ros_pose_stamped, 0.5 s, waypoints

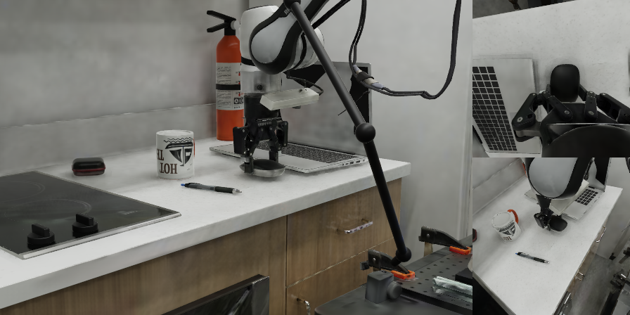R 533 71 19, 0 -3 -100, 7 100 -3, 67. Camera -412 1067 316, 70 -68 -20, -70 -72 0
pose: {position: {x: 0.5331, y: 0.0710, z: 0.0186}, orientation: {x: -0.037, y: -0.999, z: 0.015, w: 0.001}}
gripper: {position: 0.0665}

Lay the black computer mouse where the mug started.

pose: {position: {x: 0.5415, y: 0.0768, z: 0.0086}, orientation: {x: -0.027, y: -1.000, z: 0.001, w: -0.001}}
gripper: {position: 0.0264}
